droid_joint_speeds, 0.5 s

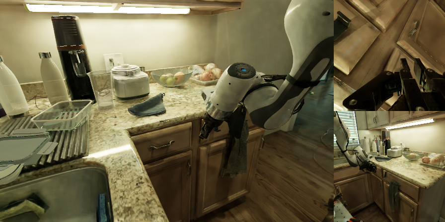R joints 64 36 -40 -130 -30 180 35, 566 233 -70, 49 -12 -87, -39 86 -34, 15. Camera 149 697 312, 76 -51 -40, -57 -82 -4

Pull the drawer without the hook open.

[0.37, 0.35, -0.27, 0.22, -0.22, 0.11, -0.07, 0.72]
